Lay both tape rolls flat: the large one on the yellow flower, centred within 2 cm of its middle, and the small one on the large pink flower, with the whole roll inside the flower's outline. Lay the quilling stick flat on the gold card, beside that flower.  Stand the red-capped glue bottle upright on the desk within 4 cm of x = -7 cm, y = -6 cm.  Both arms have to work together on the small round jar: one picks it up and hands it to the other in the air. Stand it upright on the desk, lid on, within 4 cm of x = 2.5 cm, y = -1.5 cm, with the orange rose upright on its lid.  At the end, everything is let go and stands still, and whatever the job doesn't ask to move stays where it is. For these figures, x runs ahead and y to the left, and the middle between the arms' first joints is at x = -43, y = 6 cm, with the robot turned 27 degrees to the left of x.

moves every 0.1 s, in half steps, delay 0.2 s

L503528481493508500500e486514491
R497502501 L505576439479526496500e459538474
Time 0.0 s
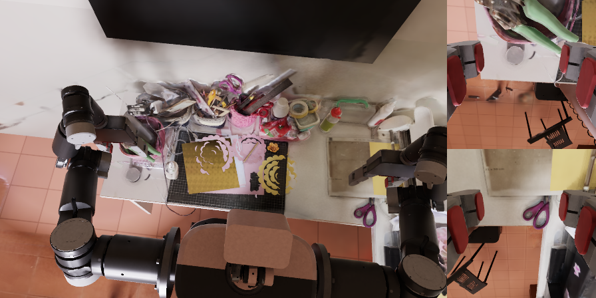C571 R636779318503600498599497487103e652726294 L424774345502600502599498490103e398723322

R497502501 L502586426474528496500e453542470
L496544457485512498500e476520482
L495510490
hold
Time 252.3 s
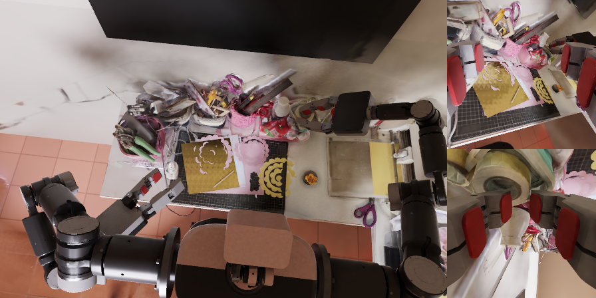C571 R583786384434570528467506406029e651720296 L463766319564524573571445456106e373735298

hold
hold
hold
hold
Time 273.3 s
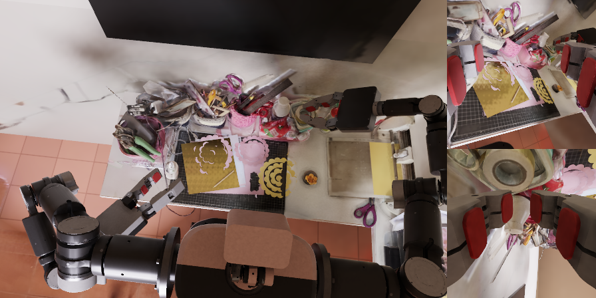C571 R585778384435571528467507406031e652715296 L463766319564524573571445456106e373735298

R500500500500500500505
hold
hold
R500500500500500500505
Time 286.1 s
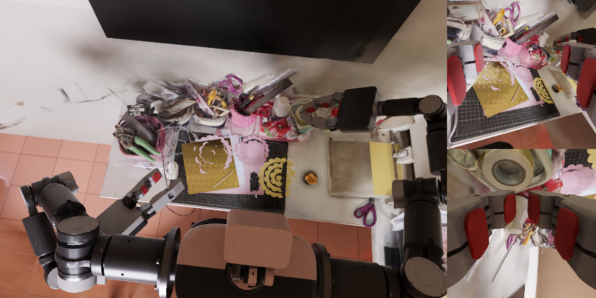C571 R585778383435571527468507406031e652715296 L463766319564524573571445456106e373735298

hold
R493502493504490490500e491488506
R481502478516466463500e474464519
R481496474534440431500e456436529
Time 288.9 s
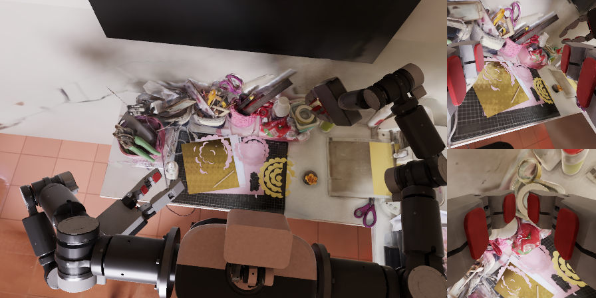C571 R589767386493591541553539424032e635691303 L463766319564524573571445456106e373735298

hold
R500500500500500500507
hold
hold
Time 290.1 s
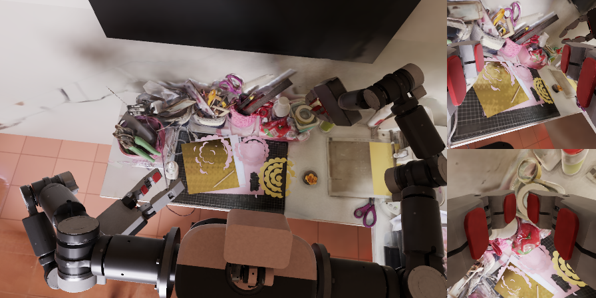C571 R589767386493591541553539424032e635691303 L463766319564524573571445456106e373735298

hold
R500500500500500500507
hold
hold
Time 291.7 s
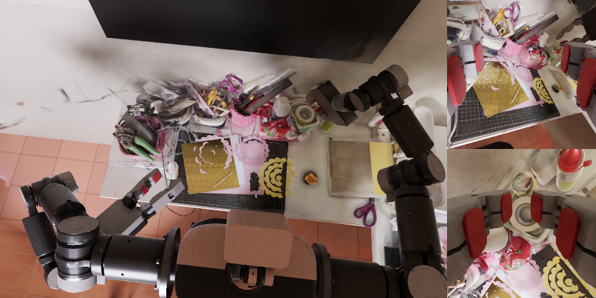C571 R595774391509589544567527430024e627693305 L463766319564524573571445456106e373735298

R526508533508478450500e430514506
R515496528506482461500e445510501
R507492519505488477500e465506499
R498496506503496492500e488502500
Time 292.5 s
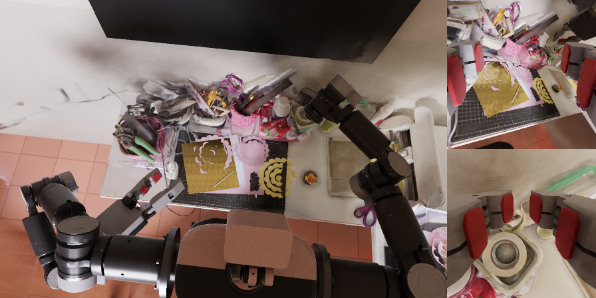C571 R602775399535577553583501444031e612696306 L463766319564524573571445456106e373735298

hold
hold
hold
hold
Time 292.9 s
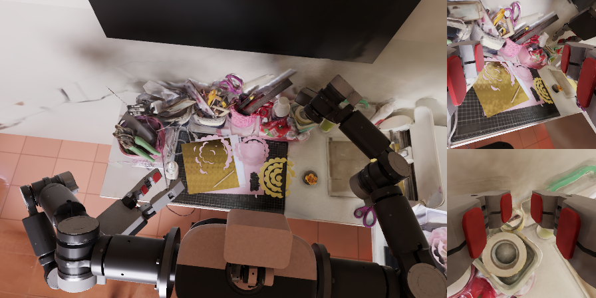C571 R602775399535577553583501444026e612696306 L463766319564524573571445456106e373735298

R500500500500500500506
hold
hold
R500500500500500500508
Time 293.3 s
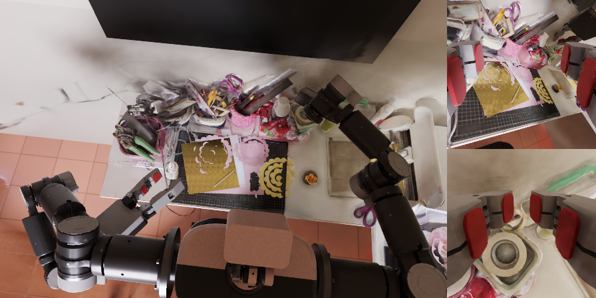C571 R602775399535577553583501444022e612696306 L463766319564524573571445456106e373735298

hold
hold
R500500500500500500507
hold
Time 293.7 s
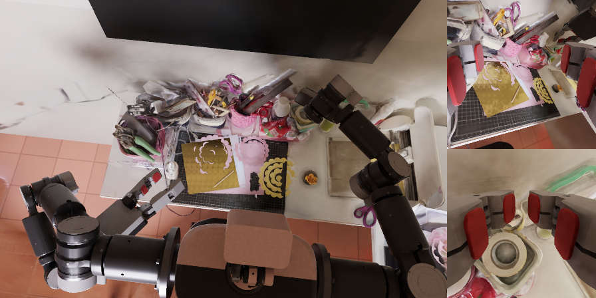C571 R602775399535577553583501444032e612696306 L463766319564524573571445456106e373735298

hold
R500500500500500500507
hold
hold
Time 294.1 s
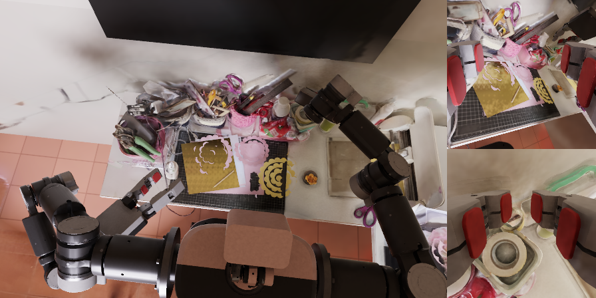C571 R602775399535577553583501444028e612696306 L463766319564524573571445456106e373735298

R500500500500500500507
hold
hold
R500500500500500500507
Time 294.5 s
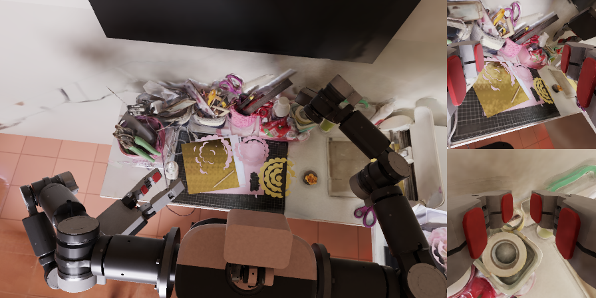C571 R602775399535577553583501444022e612696306 L463766319564524573571445456106e373735298

hold
hold
R500500500500500500507
hold
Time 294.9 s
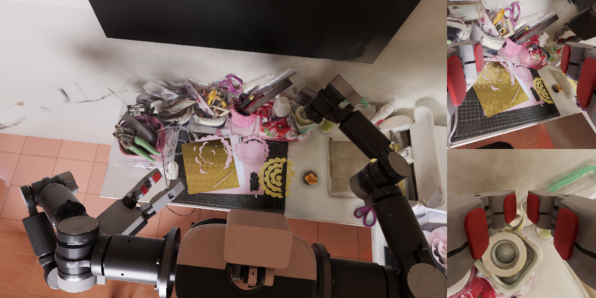C571 R602775399535577553583501444031e612696306 L463766319564524573571445456106e373735298

hold
R500500500500500500507
hold
hold
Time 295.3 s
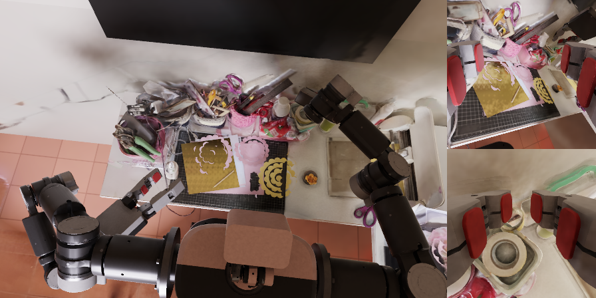C571 R602775399535577553583501444028e612696306 L463766319564524573571445456106e373735298

R502500501500500500507
hold
hold
R500500500500500500507
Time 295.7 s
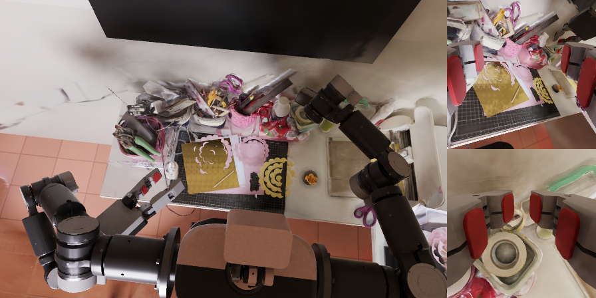C571 R602775399535577553583501444023e612696306 L463766319564524573571445456106e373735298

hold
hold
R500500500500500500507
hold
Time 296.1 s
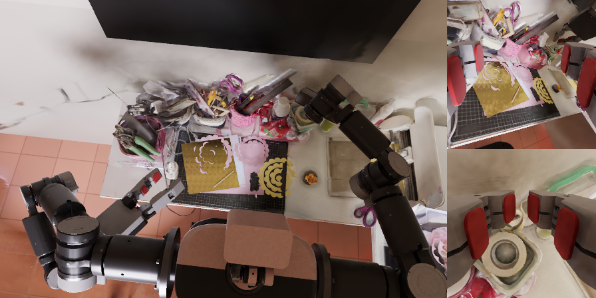C571 R602775399535577553583501444031e612696306 L463766319564524573571445456106e373735298

hold
R500500500500500500507
hold
hold
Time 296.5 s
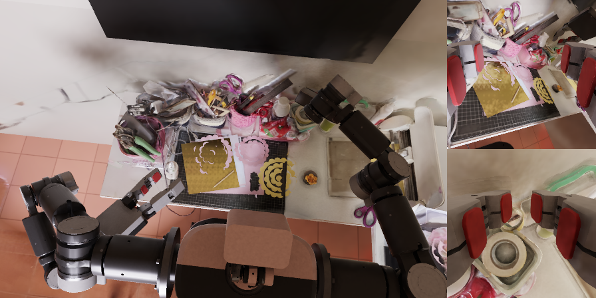C571 R602775399535577553583501444027e612696306 L463766319564524573571445456106e373735298

R500500500500500500505
hold
hold
R500500500500500500506
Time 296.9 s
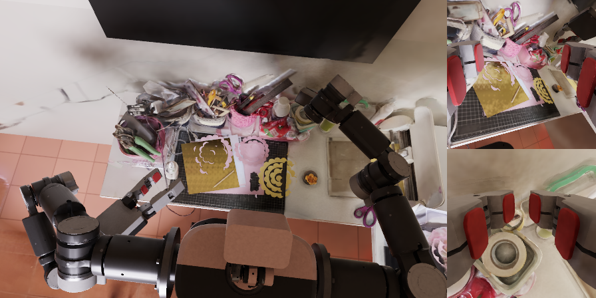C571 R603775399535577553583501444025e612696306 L463766319564524573571445456106e373735298

hold
hold
R500500500500500500506
hold
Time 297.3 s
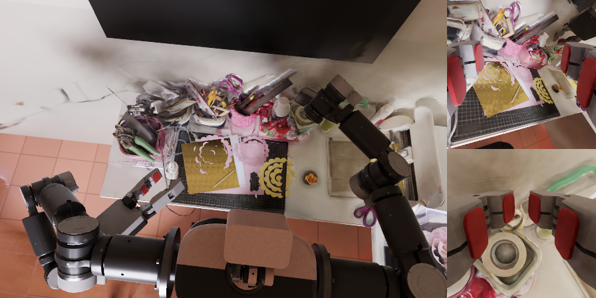C571 R603775399535577553583501444031e612696306 L463766319564524573571445456106e373735298

hold
R500500500500500500506
hold
hold
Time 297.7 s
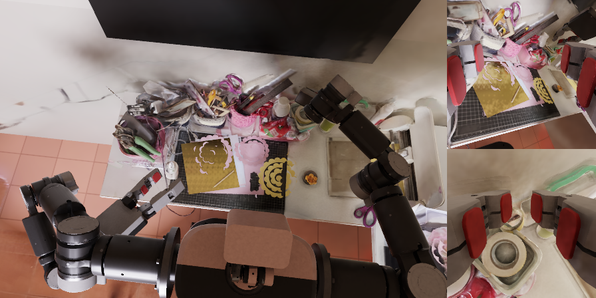C571 R603775399535577553583501444026e612696306 L463766319564524573571445456106e373735298

R500500500500500500507
hold
hold
R500500500500500500506
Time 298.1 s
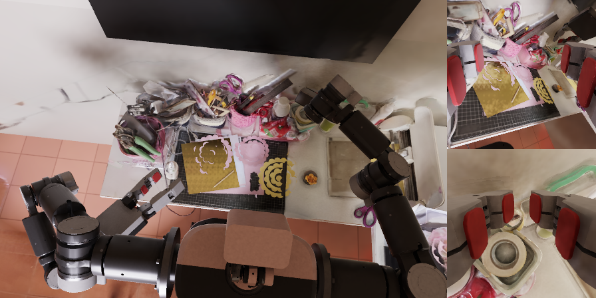C571 R603775399535577553583501444024e612696306 L463766319564524573571445456106e373735298

R502506501
R503510502
R502512504500500500506
R502510504
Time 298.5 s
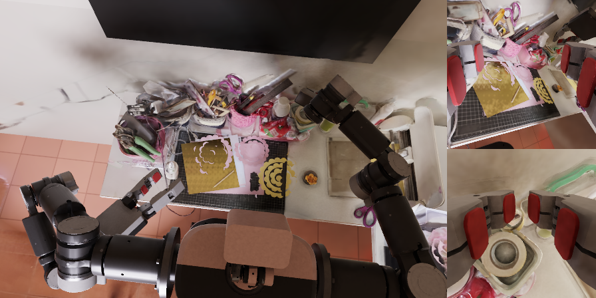C571 R602777399535578553583501444031e612697306 L463766319564524573571445456106e373735298

R503510502
R503510502500500500505
R502508501
R502506501
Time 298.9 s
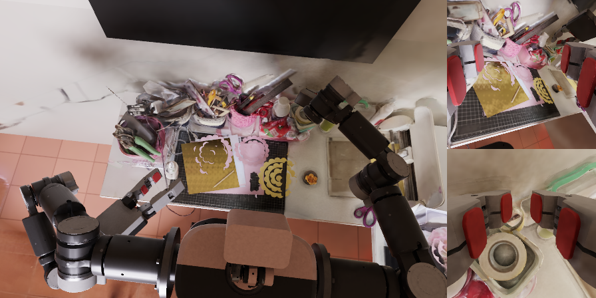C571 R603779399535578553583501444027e612698307 L463766319564524573571445456106e373735298

R502504501500500500507
R502504501
R502506501
R500506500
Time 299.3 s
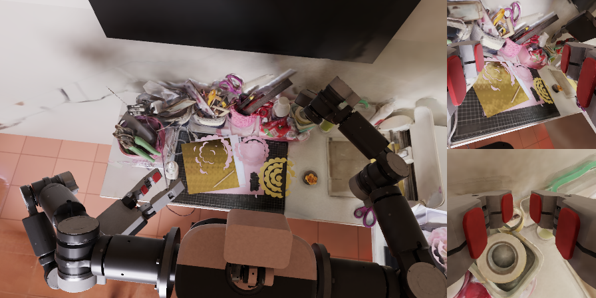C571 R603780400535578553583501444022e612699307 L463766319564524573571445456106e373735298

R500504500
R502504501
R502506501
R500506500
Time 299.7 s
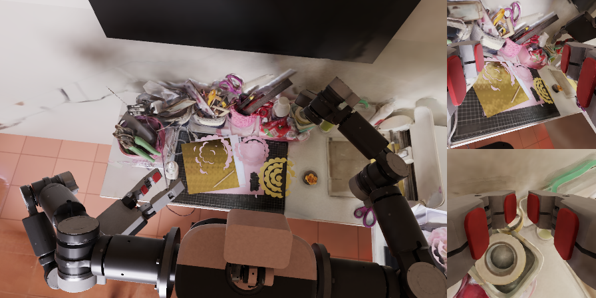C571 R604781400535578553583501444027e612699307 L463766319564524573571445456106e373735298

hold
R500502500
R499504502
R499506502
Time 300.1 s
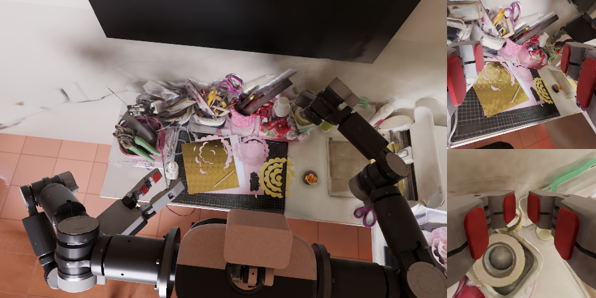C571 R604782399535578552583501444029e613700307 L463766319564524573571445456106e373735298

R500506500
R500506500500500500505
hold
hold
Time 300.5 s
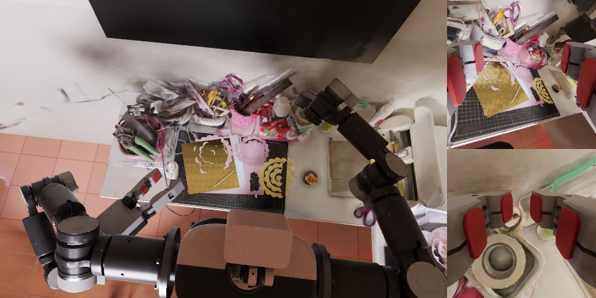C571 R604783400535578553583501444025e612700307 L463766319564524573571445456106e373735298

R500500500500500500506
hold
hold
hold
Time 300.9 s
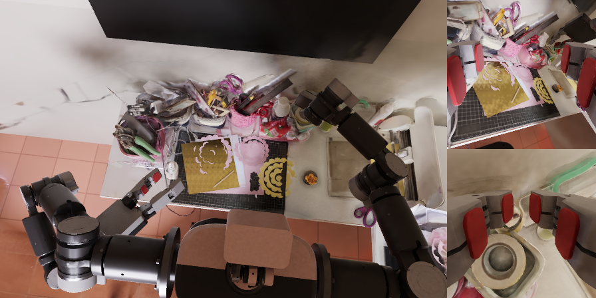C571 R604783400535578553583501444021e612700307 L463766319564524573571445456106e373735298

hold
hold
hold
hold
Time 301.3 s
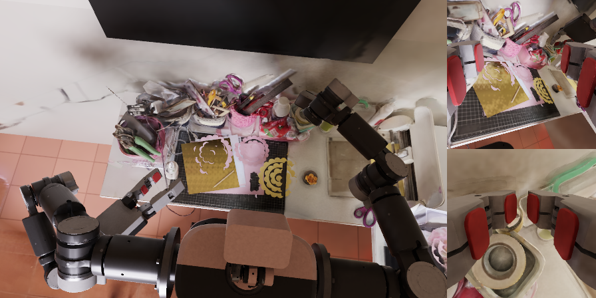C571 R604783400535578553583501444024e612700307 L463766319564524573571445456106e373735298

hold
hold
R500500500500500500505
hold
